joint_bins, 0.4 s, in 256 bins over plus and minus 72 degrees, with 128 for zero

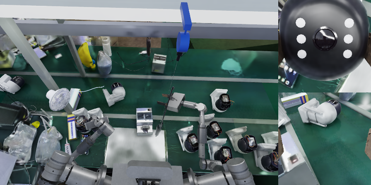R joints 123 -107 -64 -81 58 77 -58, 581 -114 261, 40 83 -38, 87 -47 -11, 78. L joints 67 105 -63 -120 18 128 -59, 380 369 220, 35 35 -87, 46 -87 -16, 73. Camera -103 36 1376, 55 2 -83, 4 -100 1

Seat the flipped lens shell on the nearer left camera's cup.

128 128 128 128 128 128 128 255 130 128 128 130 128 124 127 202
